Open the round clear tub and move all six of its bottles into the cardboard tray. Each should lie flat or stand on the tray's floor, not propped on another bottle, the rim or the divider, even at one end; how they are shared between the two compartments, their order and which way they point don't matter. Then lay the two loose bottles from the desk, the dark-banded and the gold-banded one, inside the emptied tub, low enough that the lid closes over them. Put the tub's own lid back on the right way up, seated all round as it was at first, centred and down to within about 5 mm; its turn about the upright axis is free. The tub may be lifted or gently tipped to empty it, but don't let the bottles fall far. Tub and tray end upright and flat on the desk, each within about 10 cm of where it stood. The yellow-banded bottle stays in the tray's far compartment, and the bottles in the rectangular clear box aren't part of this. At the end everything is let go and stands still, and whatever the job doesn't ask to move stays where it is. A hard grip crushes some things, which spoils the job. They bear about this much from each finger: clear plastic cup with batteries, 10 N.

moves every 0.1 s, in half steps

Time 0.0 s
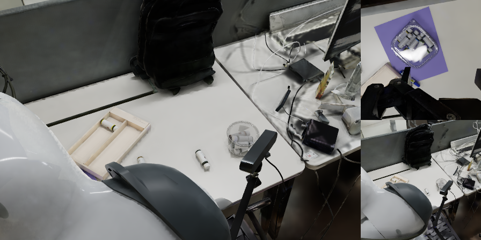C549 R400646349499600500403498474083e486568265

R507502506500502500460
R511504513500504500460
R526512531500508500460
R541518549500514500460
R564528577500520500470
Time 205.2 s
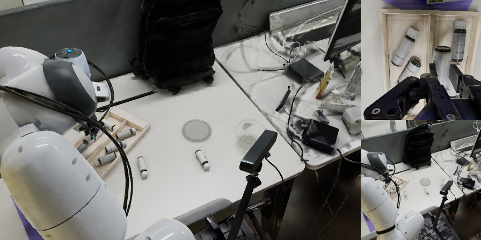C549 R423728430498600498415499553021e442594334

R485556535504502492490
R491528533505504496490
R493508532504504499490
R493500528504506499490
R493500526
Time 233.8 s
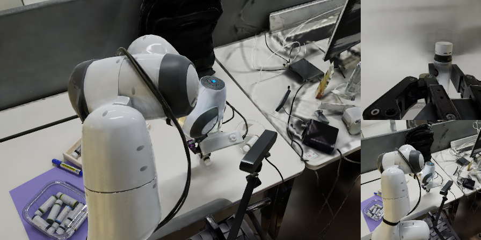C549 R524739421499600501406499467023e482593349

R547374517501536502490
R591400533502566506490
R627432550501588508490
R658470570500606511490
R677498589500616513490
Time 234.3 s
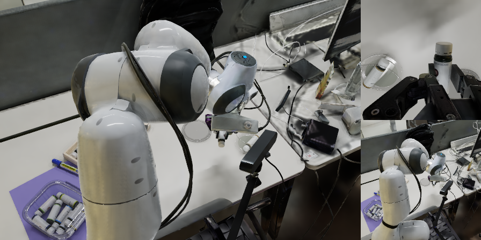C549 R540720426493600506401492515023e486588343

R674522592496608512490
R663538591493598511490
R624548578492574507490
R590548565492554503490
R553542547494530500490
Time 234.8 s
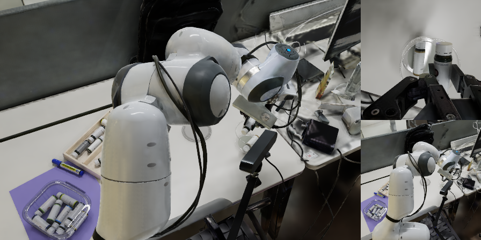C549 R563720436489599511422485561023e496599352

R531534533495516498490
R521526522496510499490
R519522517496506499490
R517522513496506499490
R521524511497506497490
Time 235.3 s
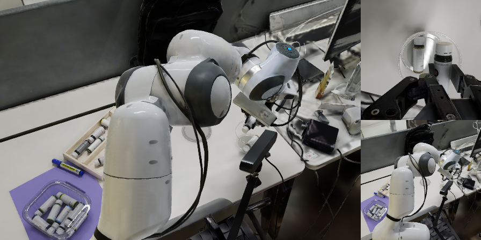C549 R564721438489599510426485566023e497603354

R521524511
R517520511
R510512509
R505502507
R499496504
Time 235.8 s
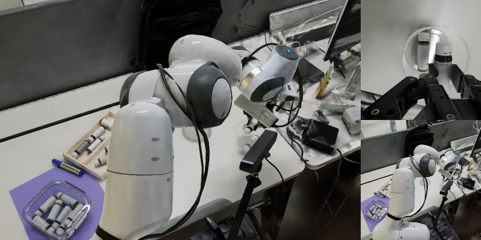C549 R567725440491599509427487567023e498607357

R498492501
R497492497
R496494495
R494494496
R494496496
R494496496
R494496496
R494496496
R494496496
R494496496
R494496496
R494496496
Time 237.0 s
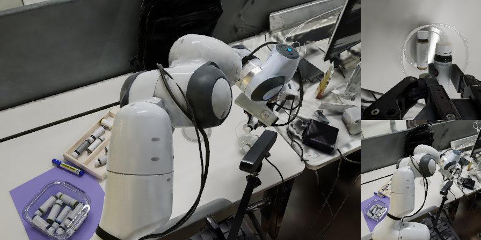C549 R567724440491599509427487567023e498606356

R496498495
R496500495
R497502497
hold
hold
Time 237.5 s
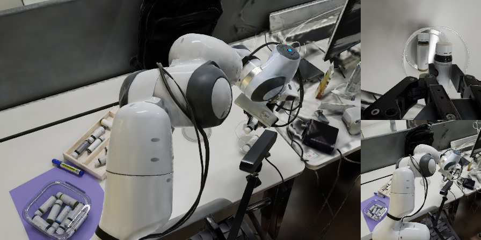C549 R566724439490599509428487568023e498606356

hold
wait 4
R501512504
R499526504
R496558506503498501490
R495586508
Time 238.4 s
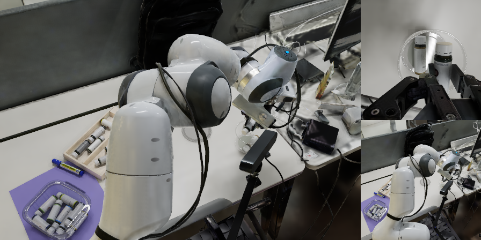C549 R565725440489599509427486567023e497606356

R500600511
R506602511500500500490
R513582512
R516558515
R520538520
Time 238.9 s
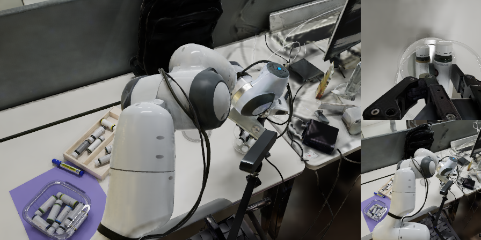C549 R562739438489599509428486567023e498612359

R519526523
R519522523
R518522521
R518524521
R520524520
R520524520
R520522518
R520522518504498499514
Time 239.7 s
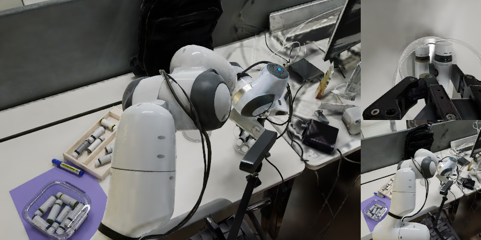C549 R562740439488599509428485567023e499613360

R520520518
R514512516
R507504514502498499495
R502498510500500500490
R497496503500500500490
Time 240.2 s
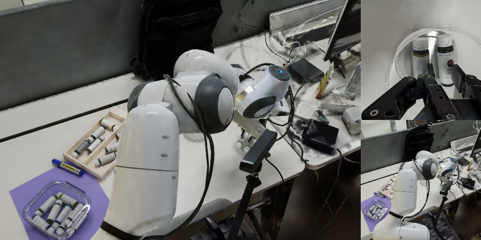C549 R564743442489599511427485566027e501616361

R495496498
R496496495
R496496495
R496496495
R496496495
R496496495
R496496495
R496496495
R496496495
R495492493
R497488492
R496478489
R496470484
R499444479
R500422477
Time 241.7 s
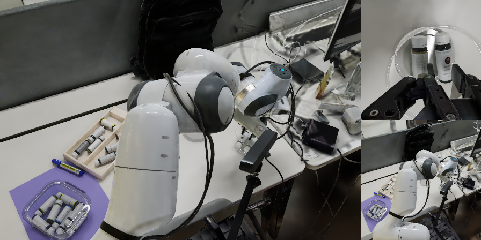C549 R565740442489599511427484567027e500615360

R500402472
R500390470
R487408477495504498494
R475432484493508498494
R443464506488522496494
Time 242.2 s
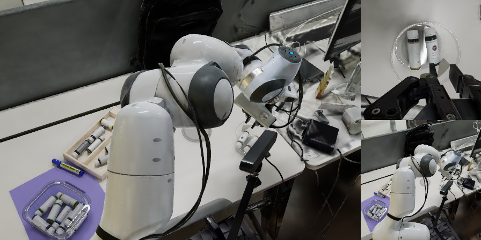C549 R564723442487598513430481569021e497606356

R416488526485532493500
R379500555479548490500
R355504576479558489500
R348510590477564485500
R354516600479568482500
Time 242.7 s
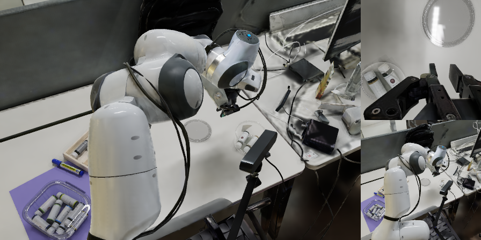C549 R535721455489599508460488591021e484607358

R382540596480562480500
R408562587482554479500
R449564565487538481500
R481556547489526483500
R508536529493514486500
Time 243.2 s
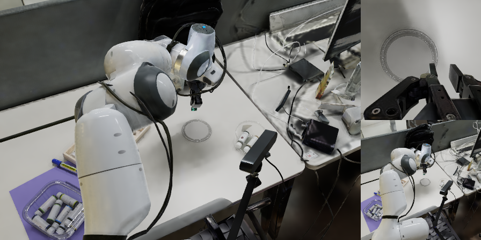C549 R515729467495600502488497599021e473618363

R521516518493506488500
R523504511496502489500
R522500509497500491500
R521500505497500492500
R518504504497500492500
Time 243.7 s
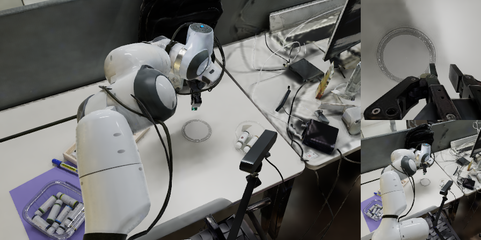C549 R515730469497600501491498600021e474622364

R517506505497500492500
R512508504498500494500
R508506504
R505504502
hold
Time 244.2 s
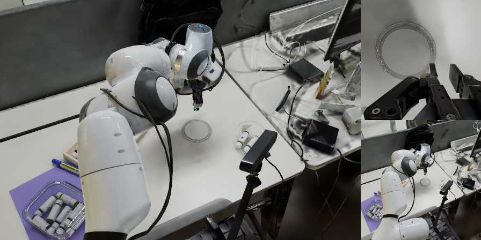C549 R517731469500600500490500600021e474624365

hold
R499496498
R497496499
R497496497
R497496497
R497498497
R497498497
R497498497
R497498497
R497498497
R497498497
R497498497
R497498497
R497498497
R497512497
R495524498
R492556496
R492588496
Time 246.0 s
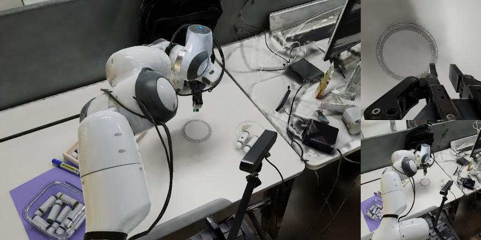C549 R516733468499600499490501600021e474625365

R496594501
R503592508
R507572514
R507550519
R504534524507502502500
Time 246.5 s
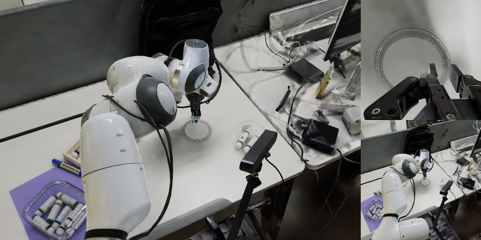C549 R516745465501600497490503599021e473630366

R501526527507502502500
R502524529507502502500
R501526527507500502500
R503530525507500502500
R502532523507500502500
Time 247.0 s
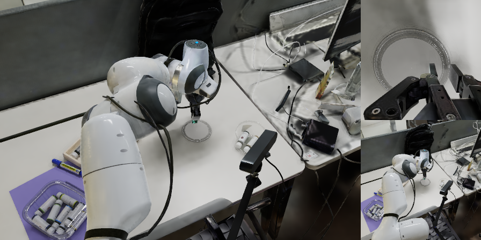C549 R516745466501600497490503599021e474631367

R504532522507500502500
R504532522508500504500
R504528522508502504500
R503526525508502504500
R503524525508500504500
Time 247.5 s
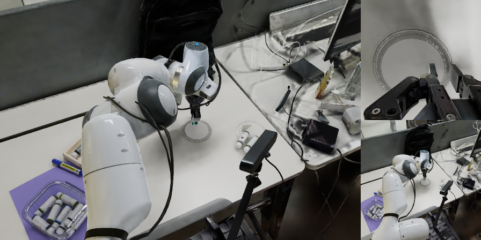C549 R516747465501600496490504599021e474631367

R501522525507500502500
R501522525507500502479
R501522525507500502479
R504522522507500502480
R504516516504500501495
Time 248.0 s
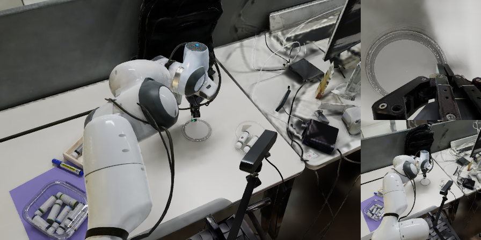C549 R516748468501600499491501600000e474633367

R504516505
R501516502
R500516500
R500514500
R499514498
R499514498
R501514497
R499514498
R499514498
R501514497
R501514497
R501514497
R501514497
R499514498
R501514497
R501514497500498500516
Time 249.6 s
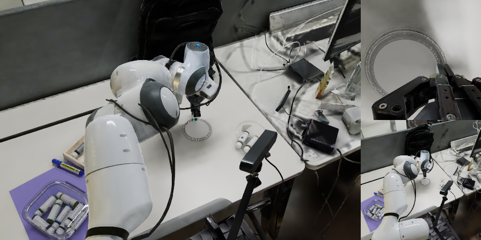C549 R516748469500600500491500600000e475634367

R501514497500498500516
R499514498500498500515
R499516496
R499514496
R499514496
R499514496
R499514496
R499514496
R499514496
R499514496
R499514496
R499514496
R499516496
R499516496
R499518496
R499520496
R499520496
R499522496
R499522496
R499522496
R499522496
R499522496
R499522496
R499522496
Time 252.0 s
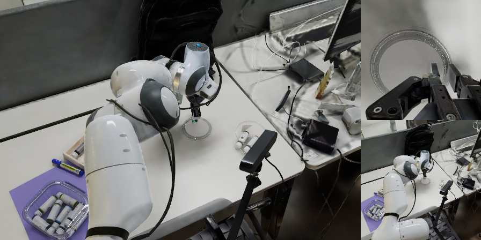C549 R516748469500600500491500600016e475634367

R499522496500498500484
R499522496500498500484
R498522494500498500485
R500522489
R500522489
